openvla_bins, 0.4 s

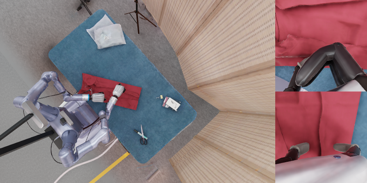R -160 -11 1473, 1 0 100, 25 -97 0, 51, tips -9 93 130, -20 139 143, -22 84 85, -39 81 76, -54 84 60. L -336 54 1478, 1 5 100, 98 18 -2, 0, tips 0 103 106, 21 114 135, 25 84 89, 39 86 72, 55 87 60. Camera 1499, 0 -5 -100

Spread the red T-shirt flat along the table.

128 128 132 128 127 129 0 132 136 112 128 111 124 128 128 128 128 128 128 128 128 128 128 128 131 128 128 128 0 128 128 128 128 128 128 128 128 128 128 128 128 128 128 128
